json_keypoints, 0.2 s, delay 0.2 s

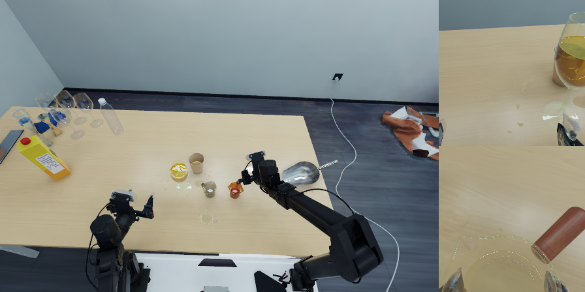R 390 -138 119, 75 26 -61, 33 -94 1, 60. L 237 295 158, 96 -16 -22, -16 -99 1, 86. Camera -86 -2 872, 62 1 -78, 3 -100 1
{"right": {"points": [299.7, -169.2, 192.1, 376.3, -100.1, 118.8, 403.1, -175.8, 119.4]}, "left": {"points": [121.5, 314.5, 184.3, 228.3, 242.8, 158.3, 245.7, 347.8, 157.6]}}

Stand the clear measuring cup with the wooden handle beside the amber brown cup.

{"right": {"points": [249.7, -169.5, 192.0, 324.5, -103.0, 117.2, 350.1, -167.4, 117.7]}, "left": {"points": [121.5, 314.5, 184.2, 228.3, 242.8, 158.3, 245.7, 347.9, 157.8]}}
